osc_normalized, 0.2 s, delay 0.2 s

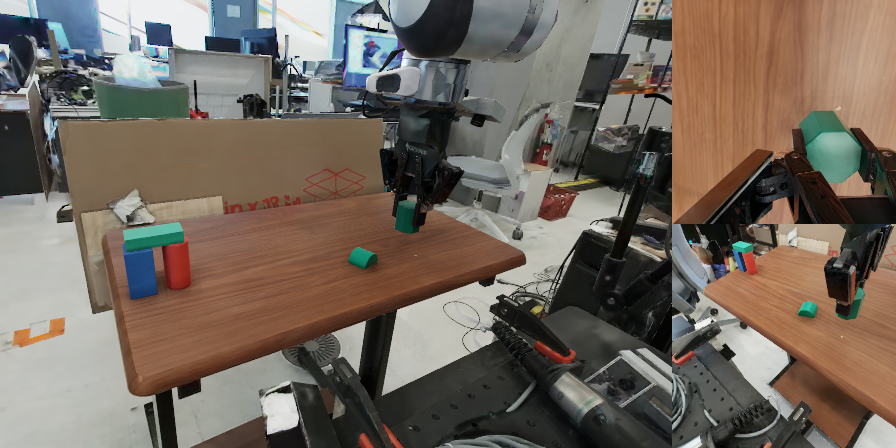R 522 -77 64, 0 0 -100, -99 -13 0, 38. Camera 115 314 275, 77 -49 -40, -51 -86 8

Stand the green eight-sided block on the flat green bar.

[0.020, 0.193, 0.075, -0.002, -0.003, 0.042, 1.00]
